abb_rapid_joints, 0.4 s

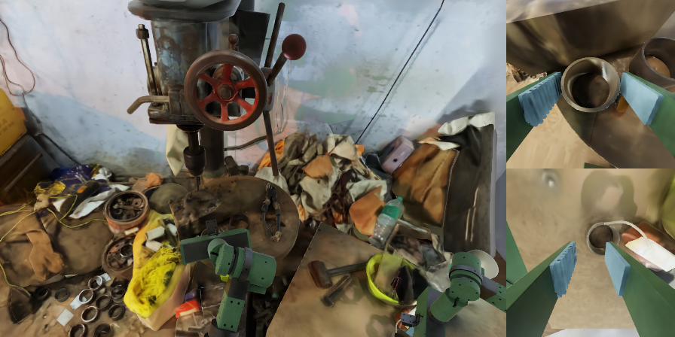R joints 132 -60 -145 -96 50 99 -4, 347 -270 83, 0 0 -100, 81 -58 0, 34. L joints -100 -104 119 -115 33 91 -27, 573 274 294, 69 12 -71, 18 -98 0, 68. Camera 110 236 918, 77 -11 -63, -10 -99 4
T_ROB_R: MoveAbsJ [131.9,-60.3,-145.0,-96.1,50.4,98.9,-4.2], vmax, fine, tool0;
T_ROB_R: g_MoveTo 34.1;
T_ROB_L: MoveAbsJ [-100.0,-103.9,119.3,-114.9,33.1,91.1,-26.7], vmax, fine, tool0;
T_ROB_L: g_MoveTo 67.9;

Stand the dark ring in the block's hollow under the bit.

T_ROB_R: MoveAbsJ [128.1,-62.6,-145.1,-90.7,45.5,94.3,-7.7], vmax, fine, tool0;
T_ROB_R: g_MoveTo 32.5;
T_ROB_L: MoveAbsJ [-102.6,-103.8,121.8,-119.3,33.6,97.9,-25.8], vmax, fine, tool0;
T_ROB_L: g_MoveTo 67.1;
